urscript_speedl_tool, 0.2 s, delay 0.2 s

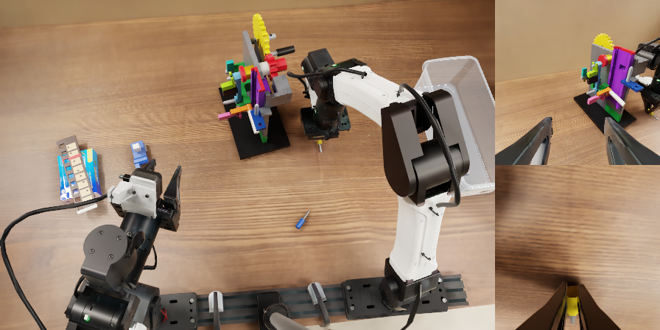R 165 877 424, 0 100 2, 99 0 13, 10. L -144 645 248, 26 14 96, 97 0 -26, 44. Camera 891, -1 93 37, 100 1 0

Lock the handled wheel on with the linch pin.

speedl(in_tool([0.026, -0.014, -0.145, 0.19, 0.24, -0.22]), a=5) # right
rq_move(255) # right
speedl(in_tool([0.000, 0.000, 0.000, 0.00, 0.00, 0.00]), a=5) # left
rq_move(136) # left
